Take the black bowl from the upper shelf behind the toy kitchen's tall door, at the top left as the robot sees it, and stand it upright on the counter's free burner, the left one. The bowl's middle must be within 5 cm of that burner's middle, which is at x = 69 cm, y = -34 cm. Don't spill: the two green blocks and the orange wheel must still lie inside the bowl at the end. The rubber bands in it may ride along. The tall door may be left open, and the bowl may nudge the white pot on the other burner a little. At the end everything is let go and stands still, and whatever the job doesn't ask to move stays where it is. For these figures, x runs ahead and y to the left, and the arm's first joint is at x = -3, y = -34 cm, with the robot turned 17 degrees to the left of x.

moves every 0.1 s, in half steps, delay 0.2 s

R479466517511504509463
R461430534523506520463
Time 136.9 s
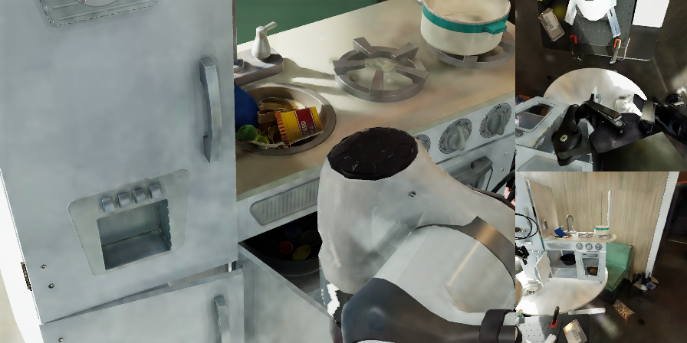C541 R530688375508600504426509433089e615586301

R444398549535510528465
R438378557540510531474
R439370560542512530484
R441370564545514530493
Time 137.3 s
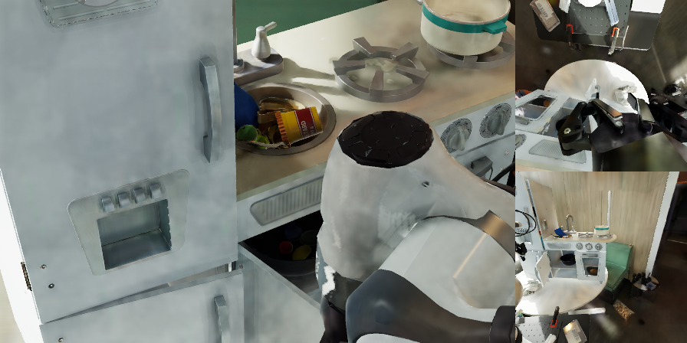C541 R523681379498599513424507435063e617588299

R442372567545514530500
R442374567543514529500
R443376568543514529500
R442376567543514529500
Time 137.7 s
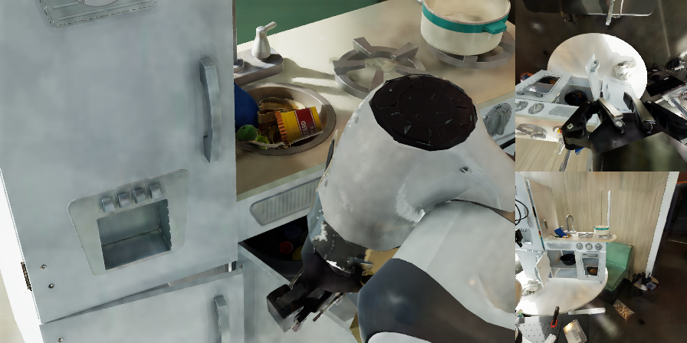C541 R513662387483593533420506441052e620591293

R440378573542514530500
R438380576541514529500
R440402580537514524500
R443422582532512521500
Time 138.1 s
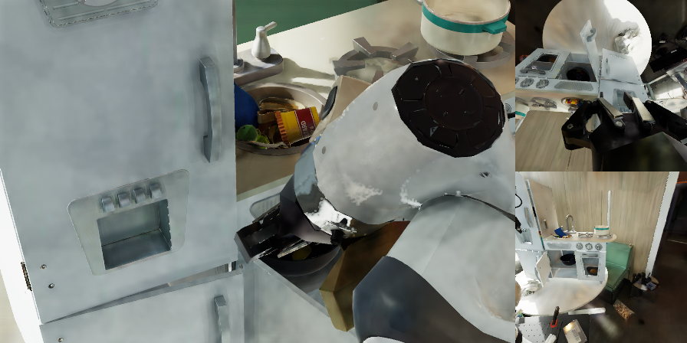C541 R504645396470580552416504446052e617592289

R445442579527510518500
R456460562518508512500
R461472558513506509500
R465478553512504508500
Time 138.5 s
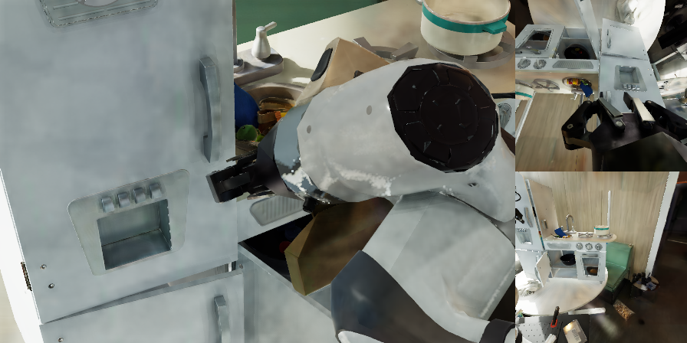C541 R497634406465567565413502451052e610592288

R466480552510504507500
R469484547508504506500
R472484542507502504500
R474484536507502504500
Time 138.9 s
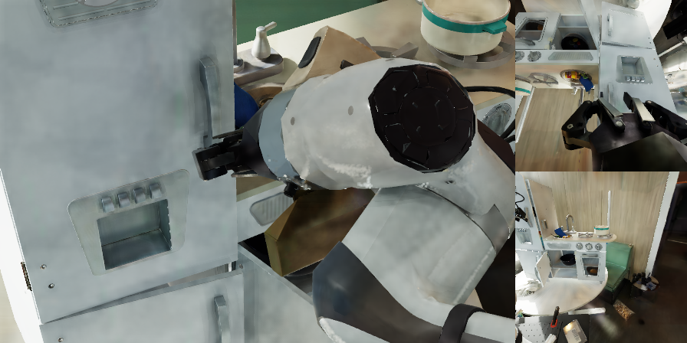C541 R494632412463562569412501453052e604590290

R476484532507502504500
R477484531507502504500
R479486529507502504500
R479486529506502502500
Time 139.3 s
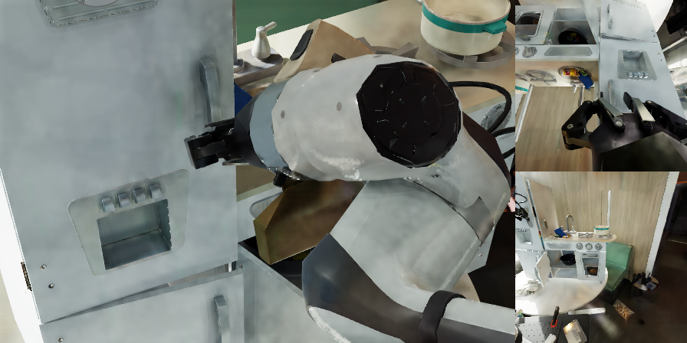C541 R492631416463560571412500453052e600588292

R482486524
R485486519
R486486514
R488488511
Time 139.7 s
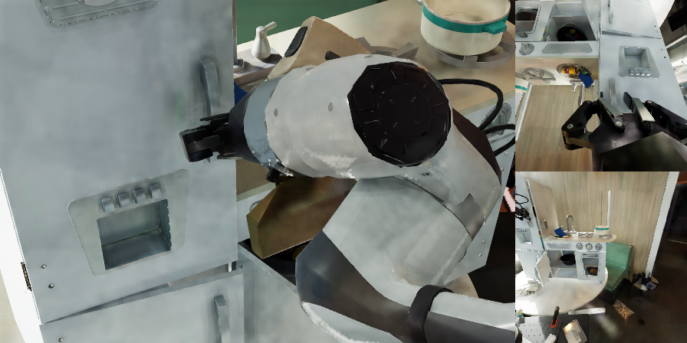C541 R490631419463559572411500454052e598588293

R488488511
R490488512
R491490511
R493494507
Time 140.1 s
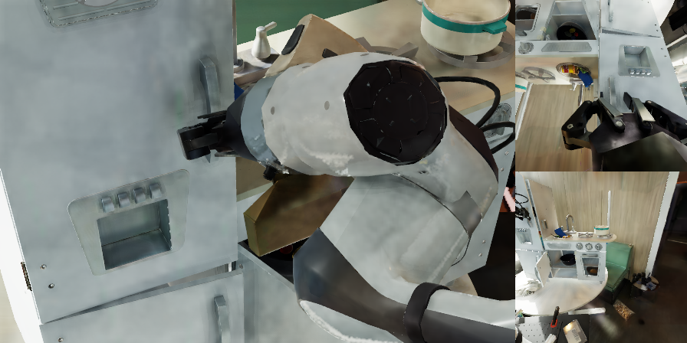C541 R490631419463559572411500454052e598588293

R495498504
hold
hold
hold
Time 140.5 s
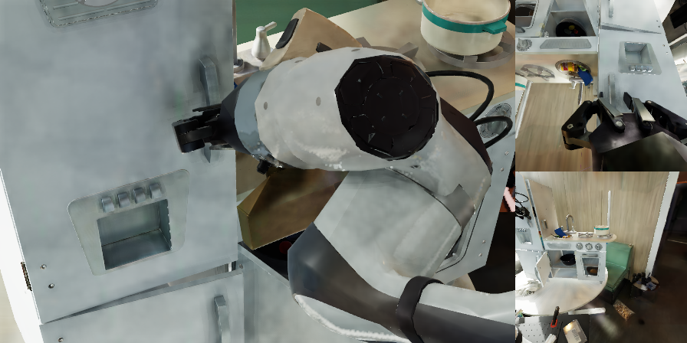C541 R489630420463558573411500454052e596587294

hold
R503500499500502500460
R504500501500506500460
R506500502500506500460
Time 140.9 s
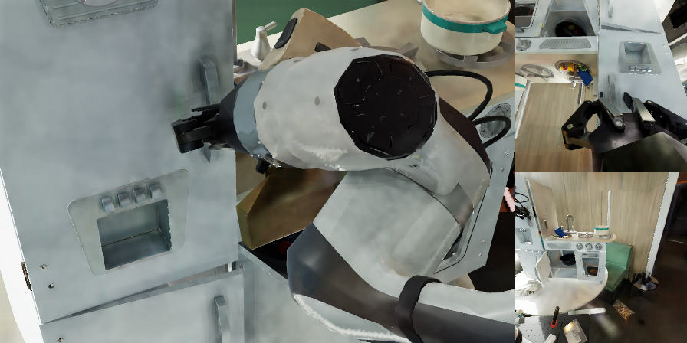C541 R488630420463558573411500454051e596587294

R506500502500506500460
R507498500500506500470
R507498500500504500479
R510496466501512498488
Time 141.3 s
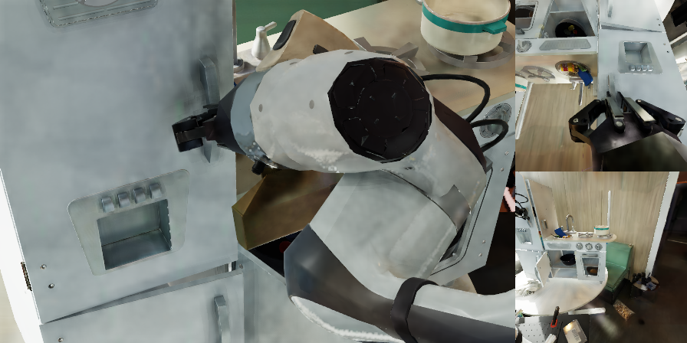C541 R488630421464558573410499456017e595588294

R516496436501522498488
R517496434501522498488
R513496418501524498490
R508496407503524499490
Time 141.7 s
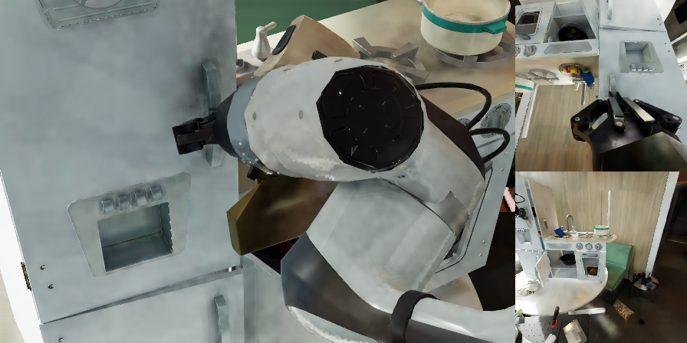C541 R489630418468558575408499461013e594589290

R506496396503526499490
R504496414503520499490
R496496411500520500490
R488496409499522502490
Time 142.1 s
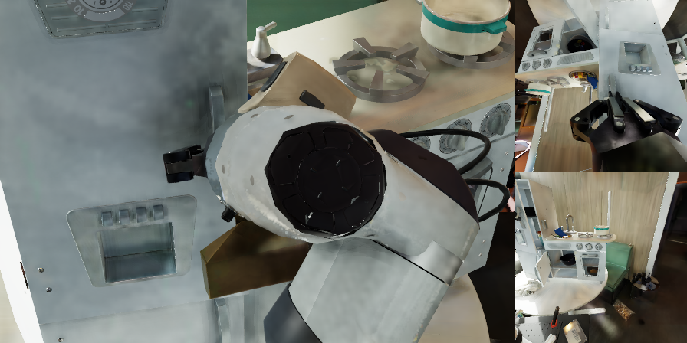C541 R491630407479557579403500475014e595596280

R484496401497526501490
R485498418497520501490
R477498418496520499490
R470498415496522499490
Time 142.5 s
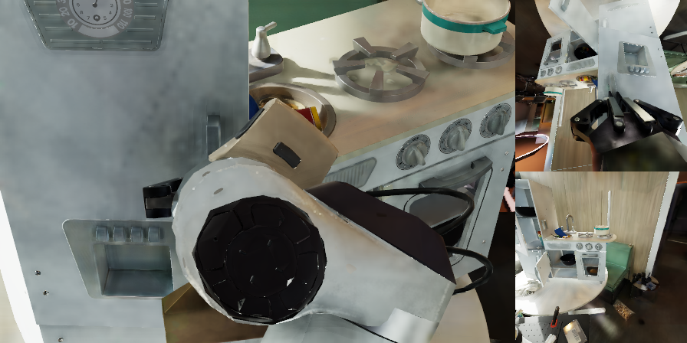C541 R490630395490556582401500487014e594602272

R463498406494526501490
R468498421494520501490
R457498419494518501490
R451498418493520500490
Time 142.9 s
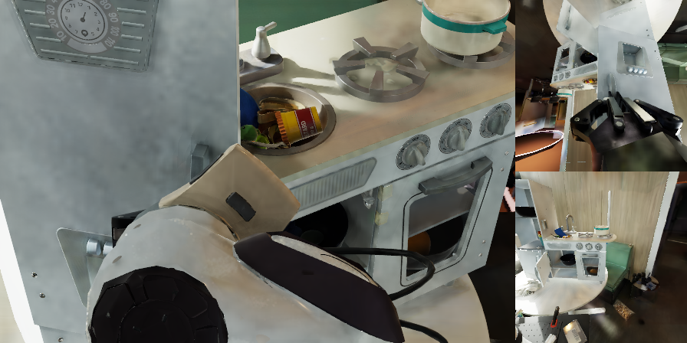C541 R487630384501555584400500501015e590606269

R441498411493524500490
R447498424493518500490
R439498426492518502490
R430498425492520502490
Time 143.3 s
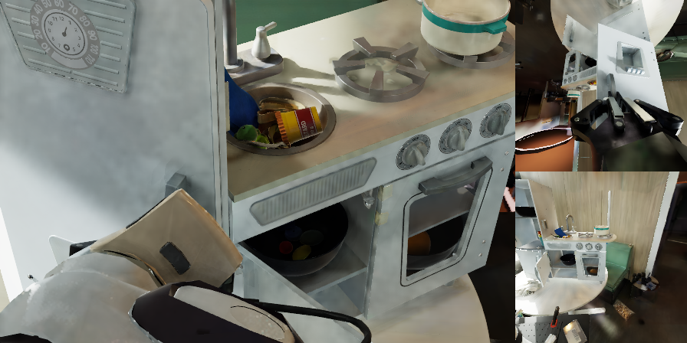C541 R481630374511554583401500514015e582609268

R422498422490522501490
R428498431490516501490
R429498441490512501490
R433498449492510502490
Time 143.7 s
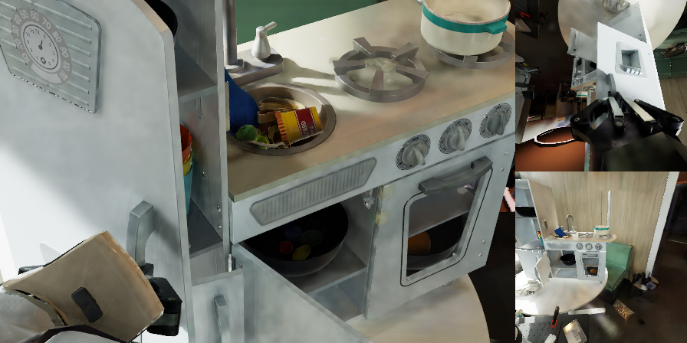C541 R475630366523554581404499527016e571612269

R436498455491508503490
R440498460492506502490
R444498465492502502490
R449498469492500502490
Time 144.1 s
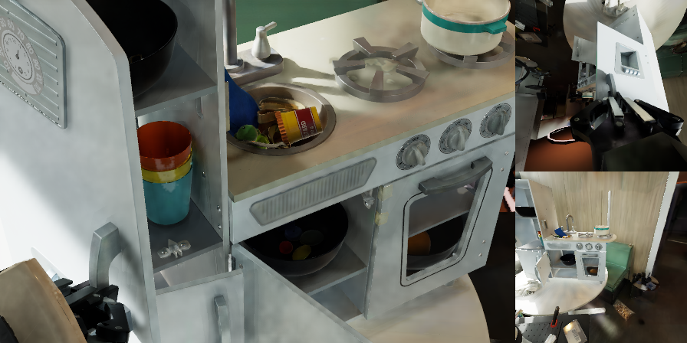C541 R468630361530554579407499536016e561614273

R451498473492498502490
R454498475492498502490
R456498476492498502490
R456498476492498502490
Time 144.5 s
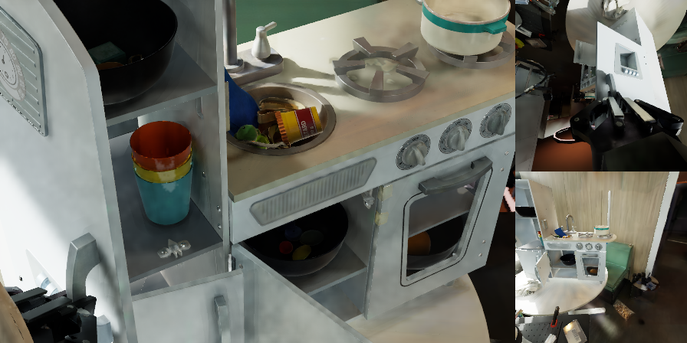C541 R464630358534554577409499541016e554616276

R461498479493496503490
R467498481494494501490
R471498483494492501490
R474498485494492501490
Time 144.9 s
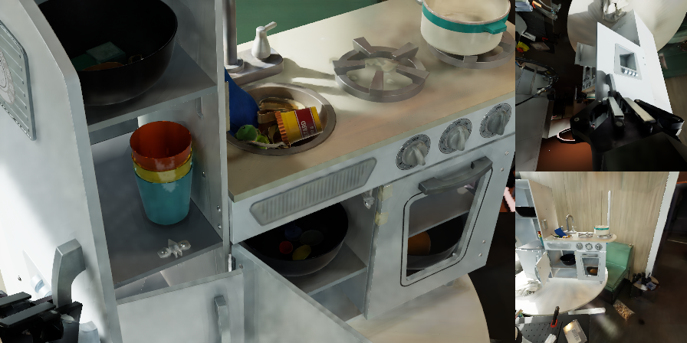C541 R462630357536555575410499544016e550618278

R476498486492490502490
R477498487492490502490
R481498490494492501490
R487498491496494499490
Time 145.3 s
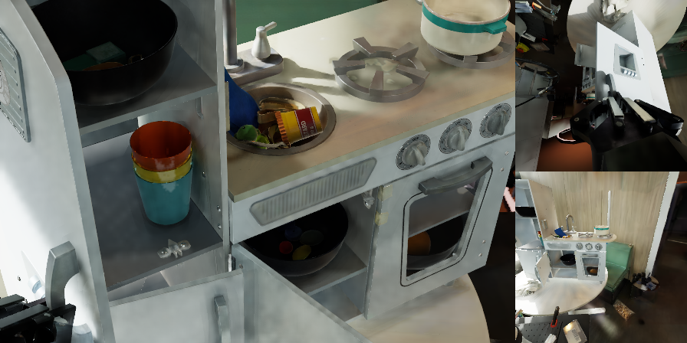C541 R461630356536555575410499543016e549618279

R490498493496494499490
R493498496
R498498496
hold
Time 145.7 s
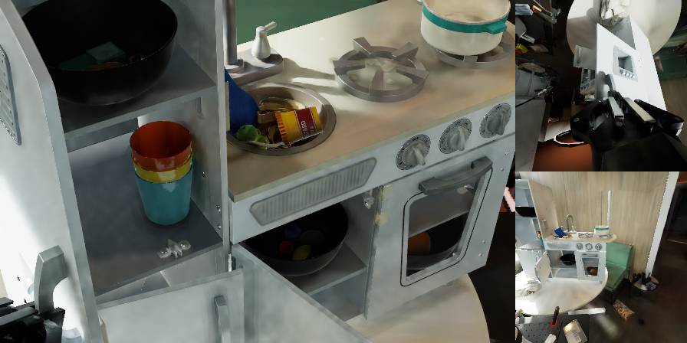C541 R459630355534557575409499541017e549618280

hold
hold
hold
hold
